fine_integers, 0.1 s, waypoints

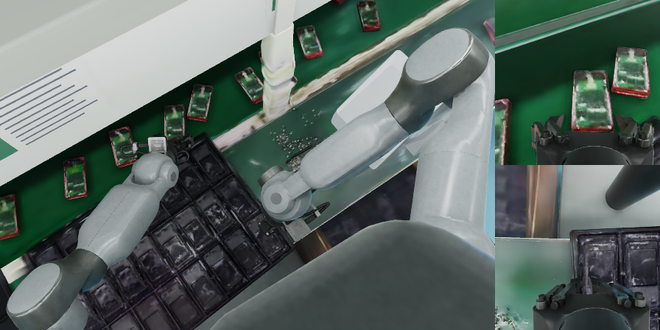R 253 -172 26, 0 1 -100, -9 100 1, 15. L 644 -70 -4, 62 -33 -71, -46 -89 0, 82. Camera 114 -9 1080, 29 -17 -94, -51 -86 0
25306,-17240,2648,1471,-31381,-121,1545,64387,-7023,-352,26700,-6566,10977,8201

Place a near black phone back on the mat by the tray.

25630,-16896,2137,1246,-31358,-106,1461,64380,-6949,-246,26708,-6592,10956,8172
